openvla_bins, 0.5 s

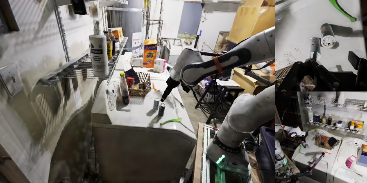R 170 44 866, -30 75 60, -46 43 -77, 68. Camera 630, 6 -85 -53

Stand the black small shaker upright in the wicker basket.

134 135 128 126 131 127 203
